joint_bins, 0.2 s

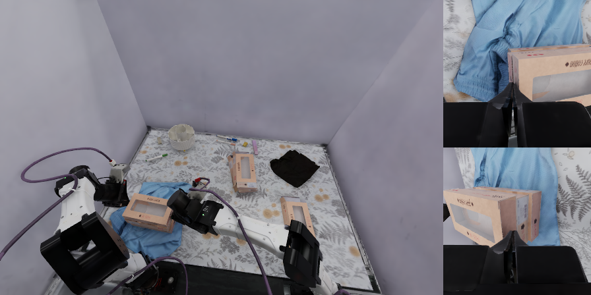R joints 71 127 107 -28 15 80, 202 252 115, 46 53 -71, -9 -77 -63, 0. L joints 46 85 66 -62 30 47, 224 448 116, 45 -25 -85, -10 -97 23, 0. Camera -42 64 805, 66 4 -75, 10 -99 3

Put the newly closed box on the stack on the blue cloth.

128 128 128 128 127 127 0 128 128 128 128 128 128 0
